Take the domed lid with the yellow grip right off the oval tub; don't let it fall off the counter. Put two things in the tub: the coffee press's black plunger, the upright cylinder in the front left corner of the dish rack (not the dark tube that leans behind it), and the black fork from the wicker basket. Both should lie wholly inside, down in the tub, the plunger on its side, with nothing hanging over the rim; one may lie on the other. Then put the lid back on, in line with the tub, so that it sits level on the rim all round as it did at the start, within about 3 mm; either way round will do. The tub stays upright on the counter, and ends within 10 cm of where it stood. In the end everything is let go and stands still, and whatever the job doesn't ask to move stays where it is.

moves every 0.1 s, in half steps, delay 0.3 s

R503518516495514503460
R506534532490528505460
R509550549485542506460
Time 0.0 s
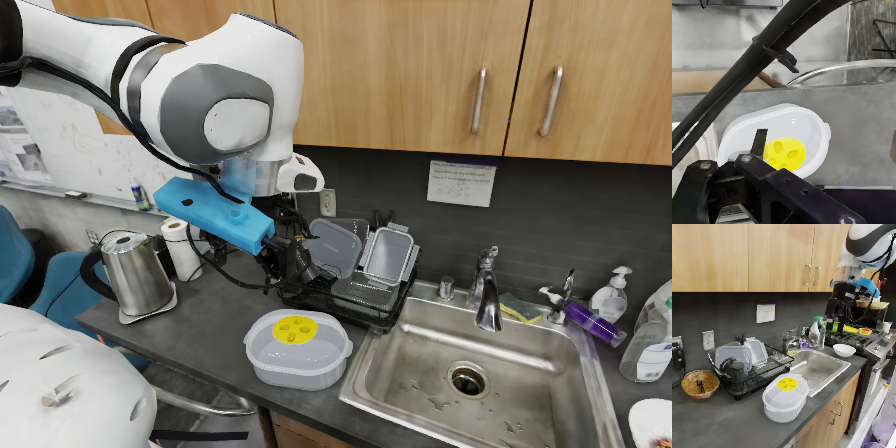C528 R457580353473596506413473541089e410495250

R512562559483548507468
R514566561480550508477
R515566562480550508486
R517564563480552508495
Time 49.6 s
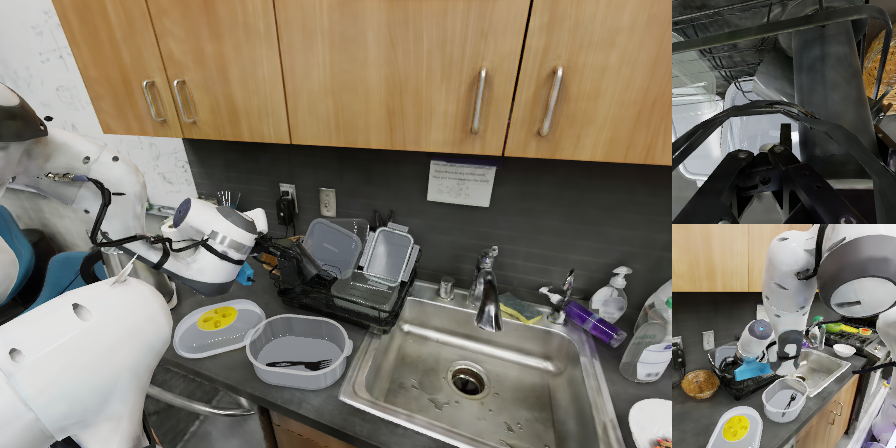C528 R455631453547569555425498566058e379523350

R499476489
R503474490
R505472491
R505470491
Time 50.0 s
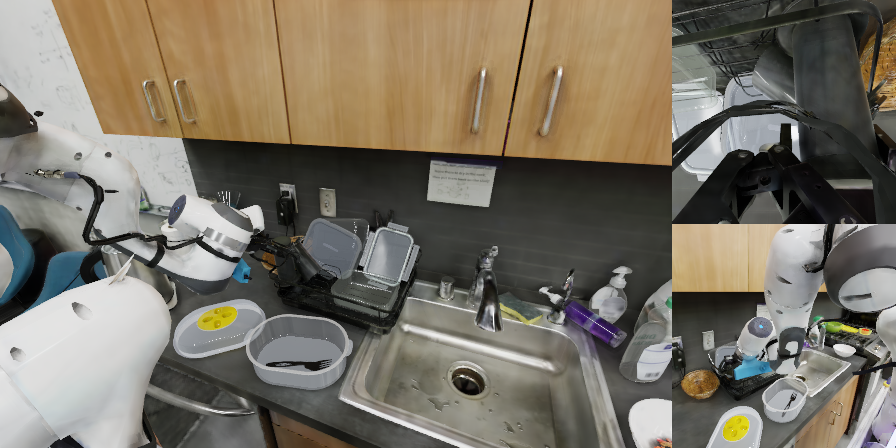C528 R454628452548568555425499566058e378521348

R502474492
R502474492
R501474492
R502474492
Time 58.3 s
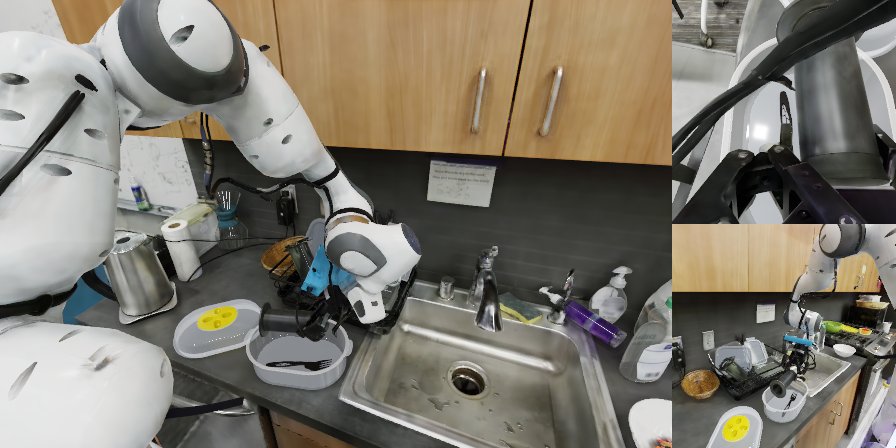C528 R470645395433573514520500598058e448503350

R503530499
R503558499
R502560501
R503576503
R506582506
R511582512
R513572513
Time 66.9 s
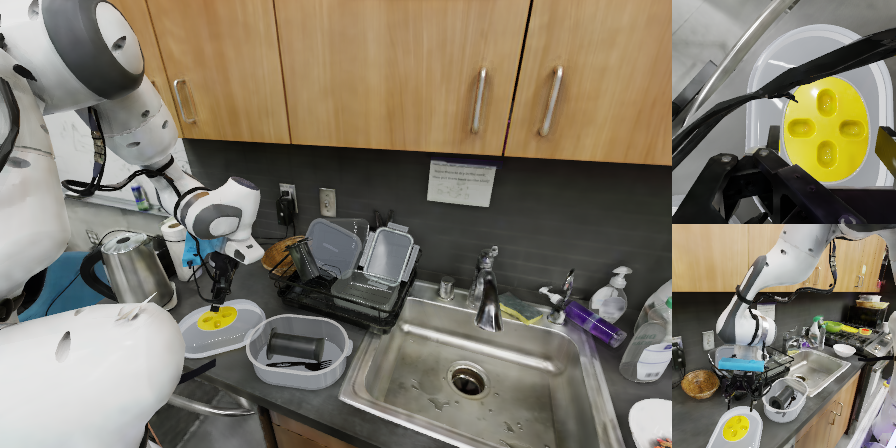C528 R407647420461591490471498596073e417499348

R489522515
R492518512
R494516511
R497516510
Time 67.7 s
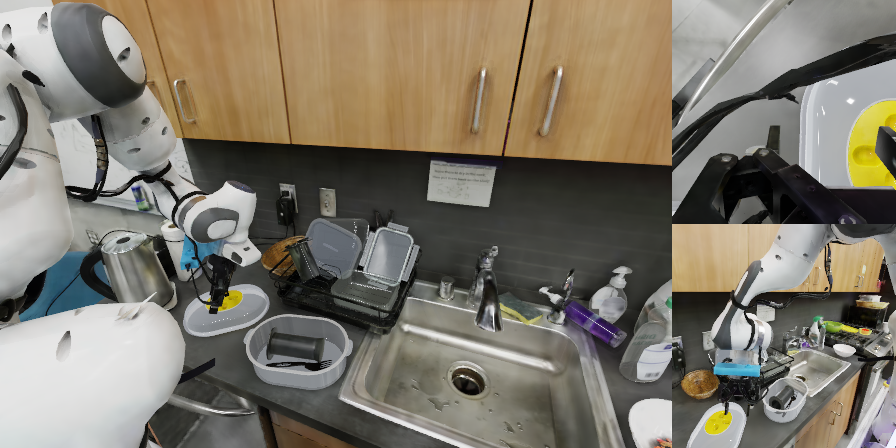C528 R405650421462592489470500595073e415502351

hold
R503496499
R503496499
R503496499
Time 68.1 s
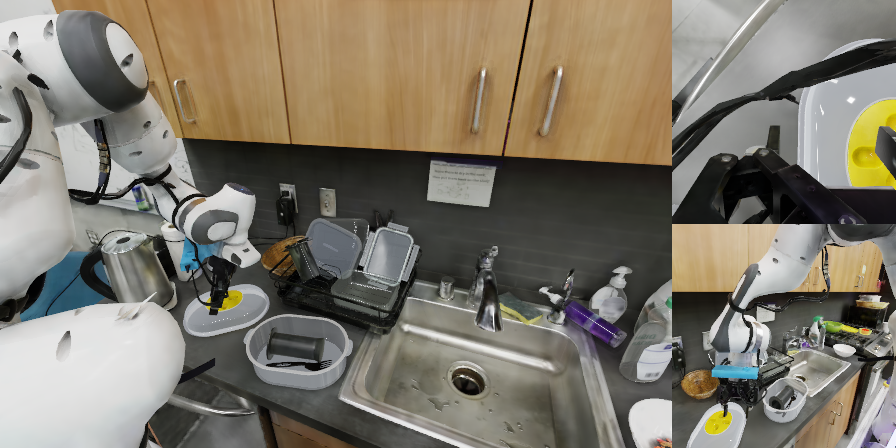C528 R405652422463592488471500596073e415503352

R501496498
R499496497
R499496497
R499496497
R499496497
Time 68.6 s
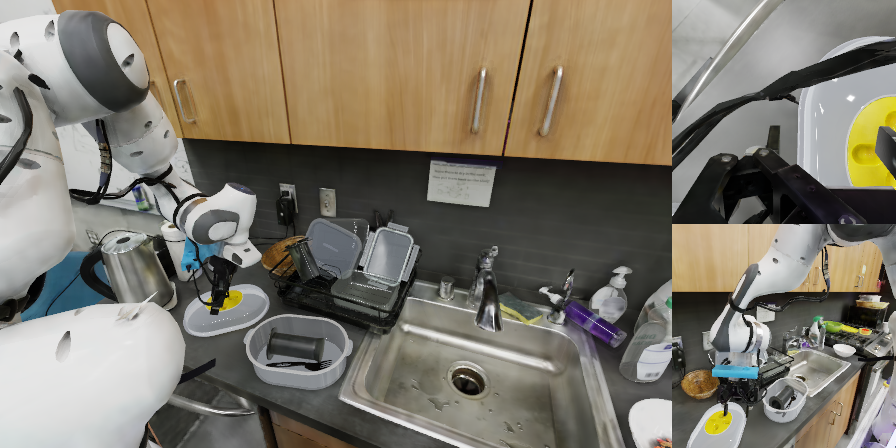C528 R405652422463592488471500596073e415503352

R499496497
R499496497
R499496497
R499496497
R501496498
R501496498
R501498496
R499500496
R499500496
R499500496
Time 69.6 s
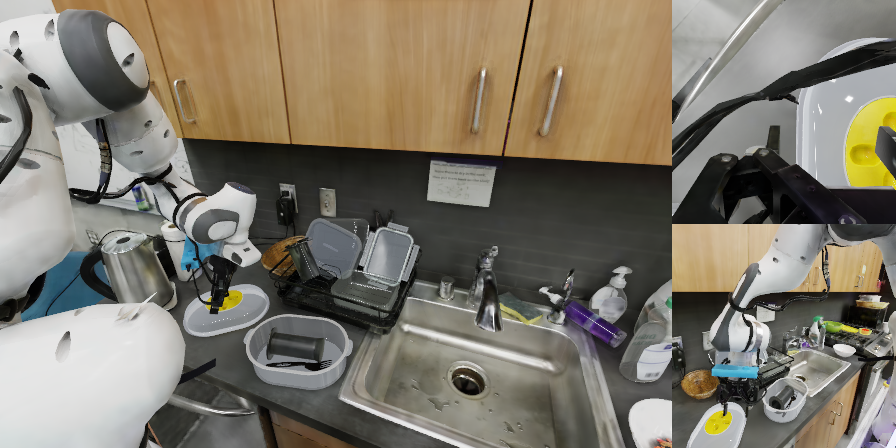C528 R405651423463592489471500596073e415503352

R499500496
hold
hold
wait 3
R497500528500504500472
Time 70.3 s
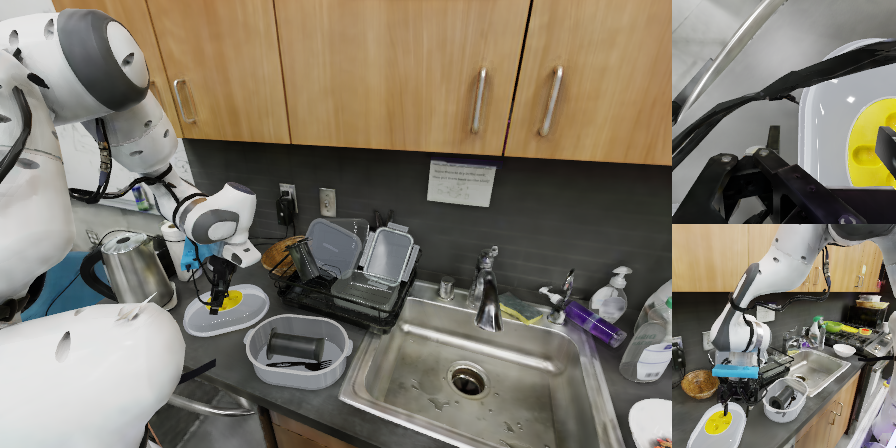C528 R405651422463592488471500596073e415503352

R496500549500506500472
R495500566500508500475
R496506558498508499485
R495514555496508499494
R496520549496508499500
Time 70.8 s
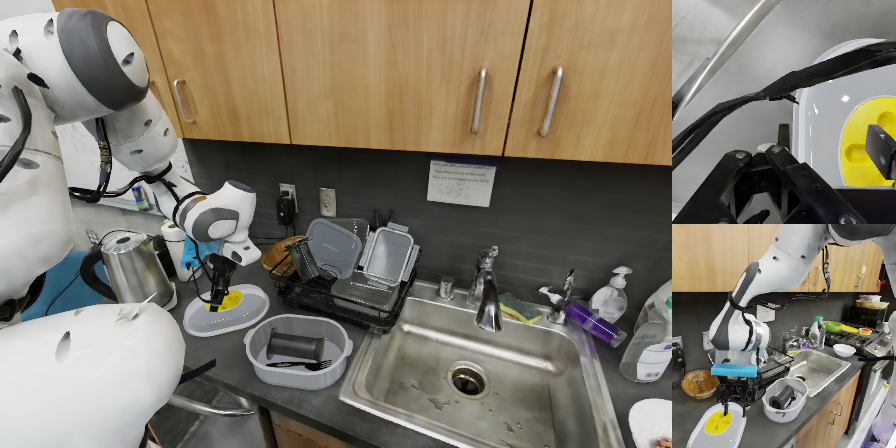C528 R405650424462592490472499596055e415503352

R495522549494508498500
R496522545494508500500
R495522541494508500500
R496522537496506501500
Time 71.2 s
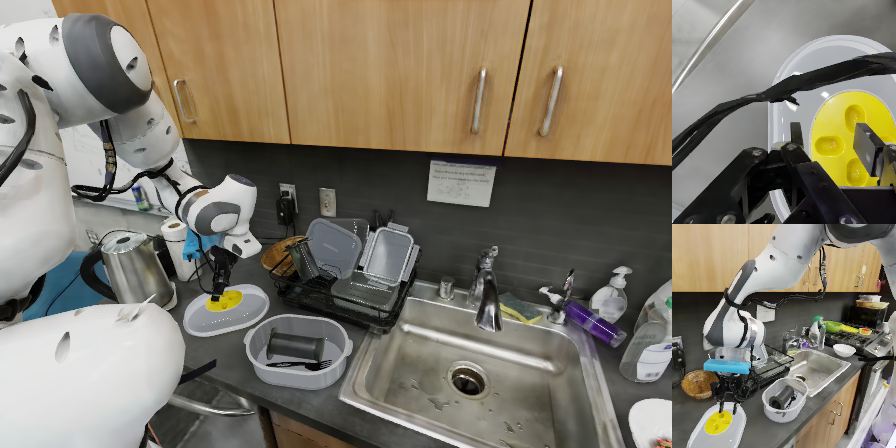C528 R405648431462592492474498597044e415504353

R497520535496506499500
R495520534496506499500
R494518532494506500500
R496520526494506500500
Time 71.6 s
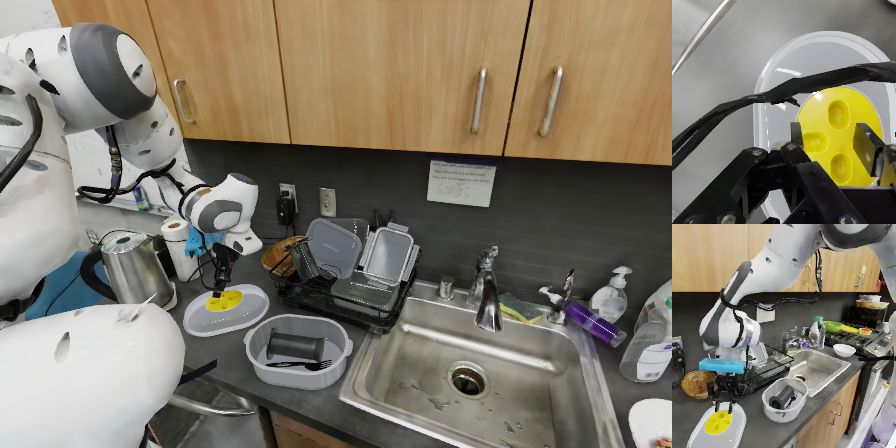C528 R404649435462592493476498597044e415506355

R497520522494504500500
R499520516494504498500
R498520514496504499500
R496518513
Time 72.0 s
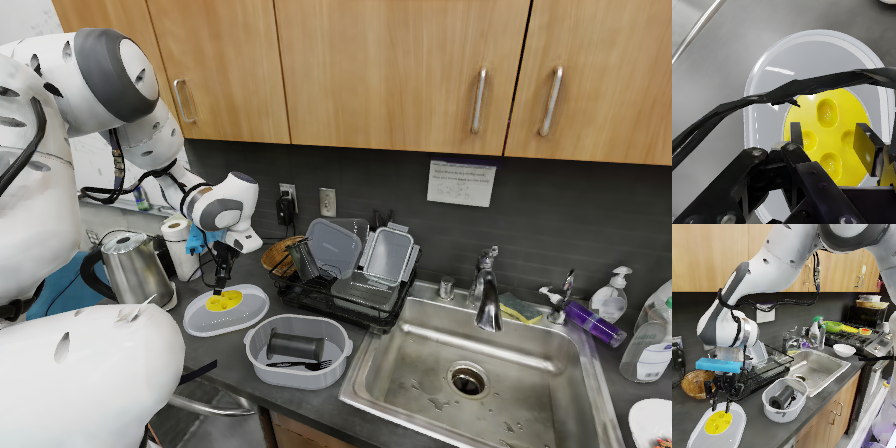C528 R404649437462592493477498597044e415507356

R496518513
R496516511
R497512510
R498508506
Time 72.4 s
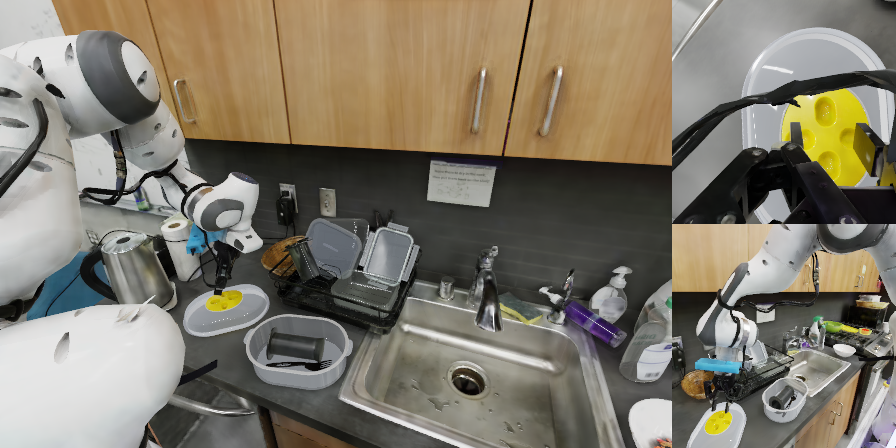C528 R404649438462592493478498597044e415508357

hold
hold
R501494498
R501494498
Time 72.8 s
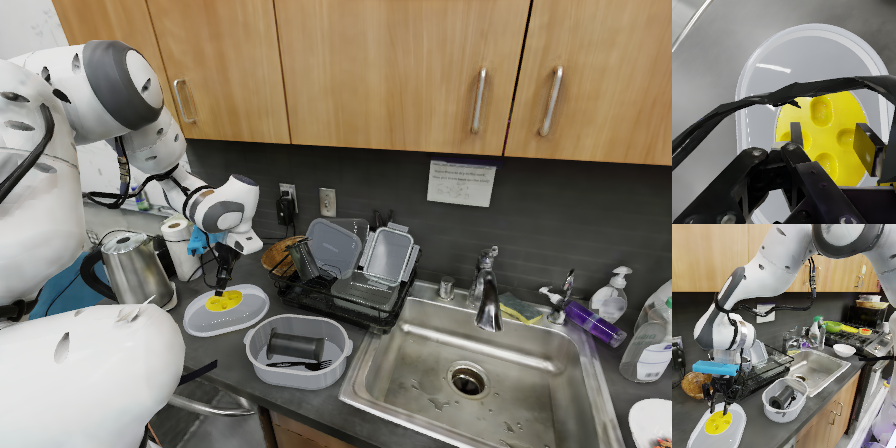C528 R404652439462592492479500598044e414510359

R501494496
R501496496
R501496496
R501496496
R501496496
R501496496
R501496496
R501496496
R501496496
R501496496
R501496496
R501498496
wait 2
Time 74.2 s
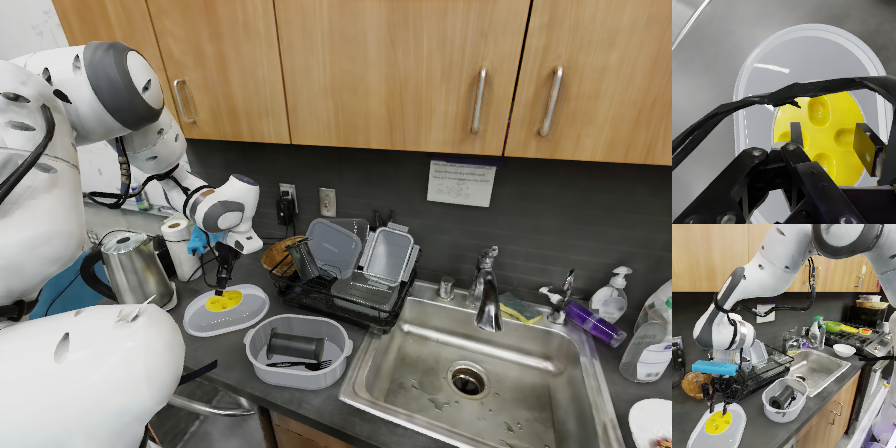C528 R404651440462592492479500598044e414510359

hold
hold
hold
R501516503500494500500
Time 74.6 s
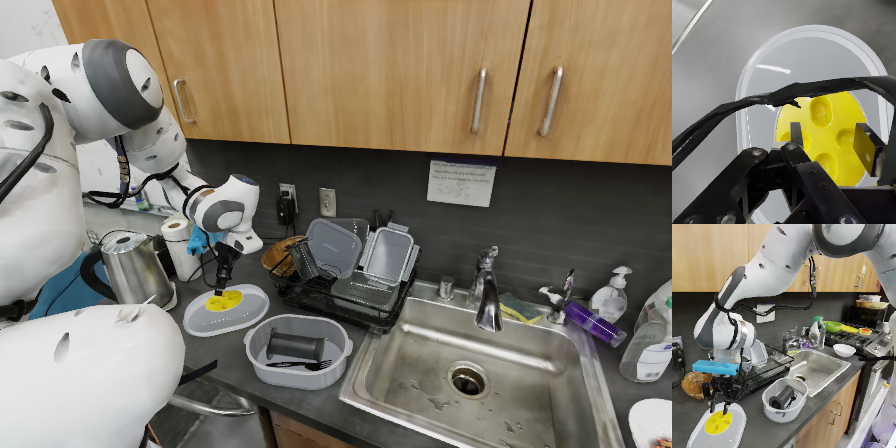C528 R404651439462592492479500598044e414510358

R503530503500488500500
R504540506500484500500
R506544508500484500500
R504546514500488500500
R503544518500490500500
R500542519500490500500
R496536520502492501500
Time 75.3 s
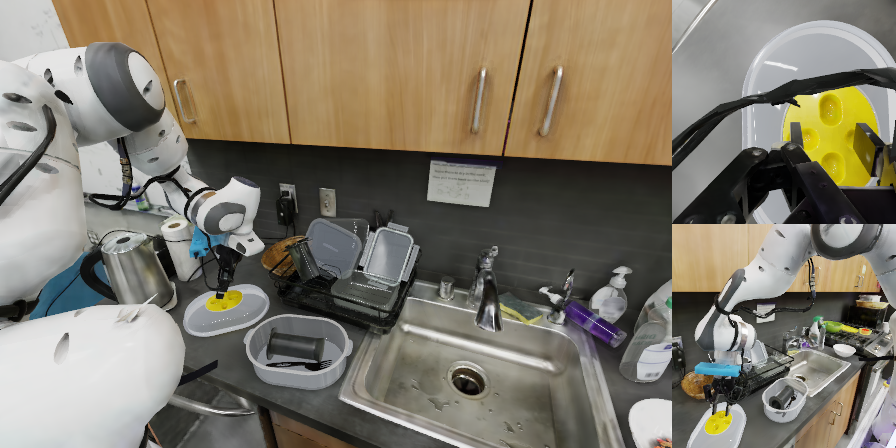C528 R404653438462592490475500597044e414511359

R496536520501492503500
R494536517501494503500
R496534518
R496530518
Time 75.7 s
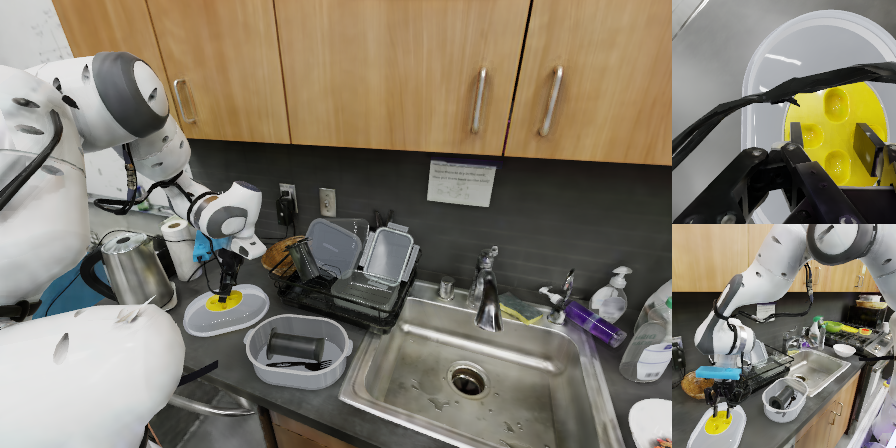C528 R405657438463592488472501596044e414513361

R494526519
R494522519
R494520519
R494520517
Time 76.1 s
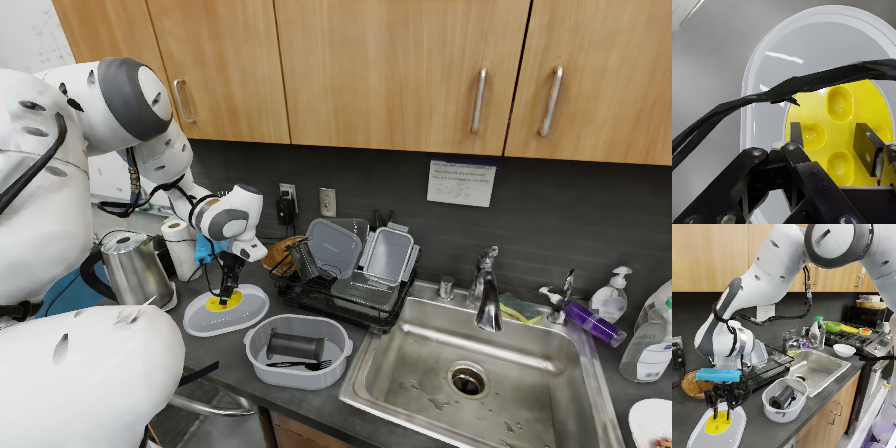C528 R406659438463592488472501596044e414515362

R494520517
R495518515
R496514511
R498508508
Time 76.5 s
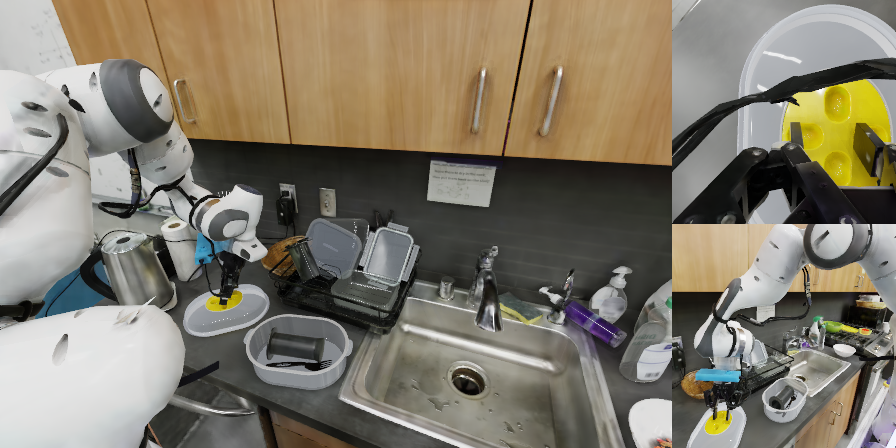C528 R405659438463592488471501596044e414515363

R499502504
hold
R500496500
R501496498
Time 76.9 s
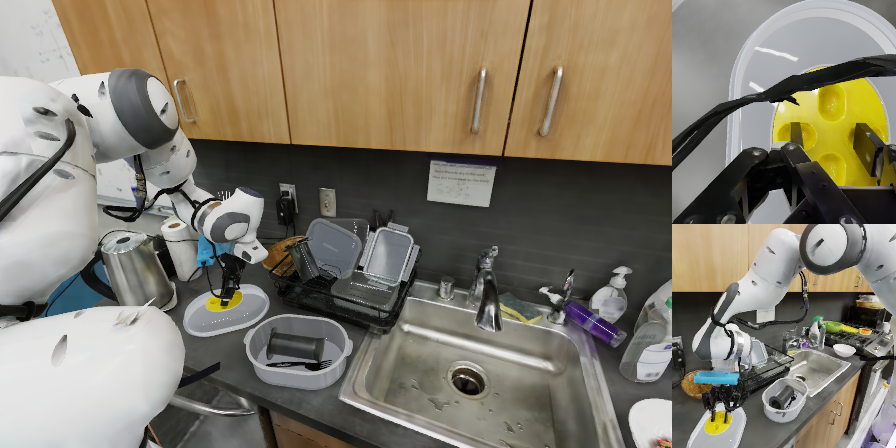C528 R405662440463592488470500595044e415518364

R499496497
R499496497
R499496497
R499496497
R499496497
R499496497
R499496496
R501496496
R501496496
R501496496
R501496496
R501496496
R501498496
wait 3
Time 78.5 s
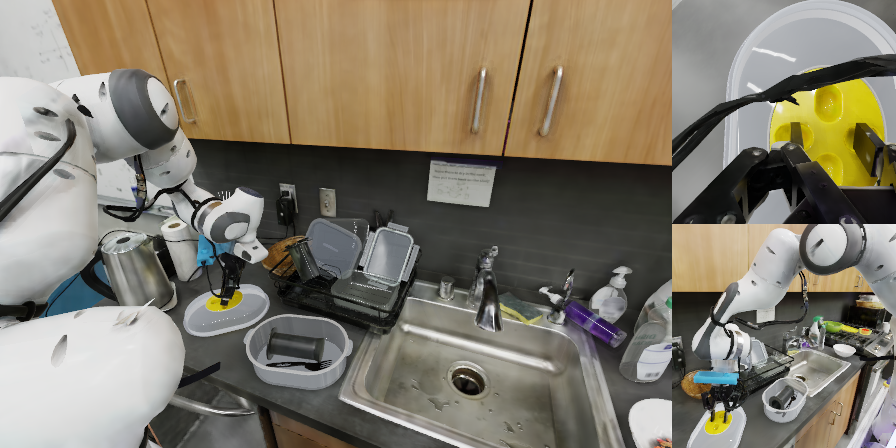C528 R405661440462592488470500595044e415518364

hold
hold
R500500500501500498460
R500500500501500498460
R500500500501500498460
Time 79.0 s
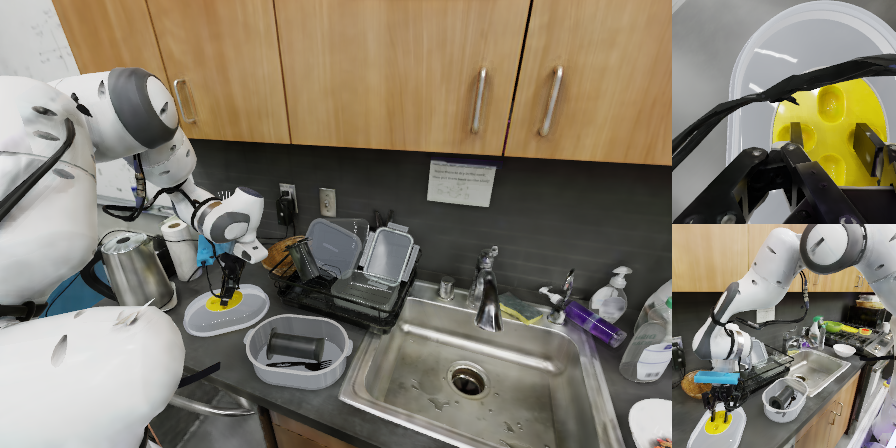C528 R405661440462592488470500595044e415517364

R500500500501500498469
R500502500501500498477
R500502500501500498477
R500502500501500498477
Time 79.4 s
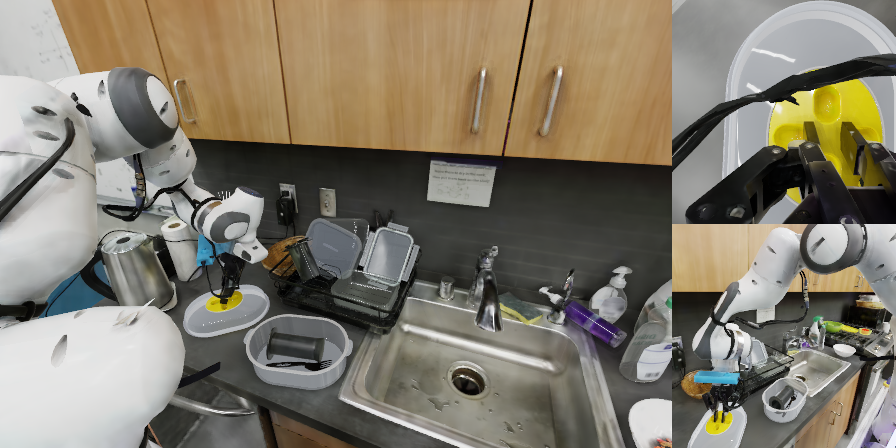C528 R405661440462592488470500595024e415517364

hold
hold
hold
hold
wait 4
